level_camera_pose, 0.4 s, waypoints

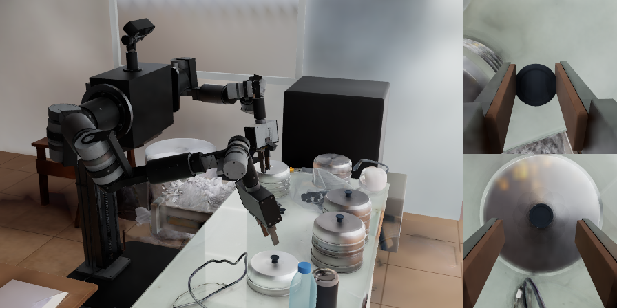R 107 704 1272, 31 94 15, 43 1 -90, 44. L 124 707 1791, 11 98 -14, -62 -4 -78, 23. Camera 852, 0 34 94, 100 0 0
R527676568531594515543501410044 L531677698511598486438496422023

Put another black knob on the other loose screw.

R527676568530594515543500410044 L532678706515599499482501402000
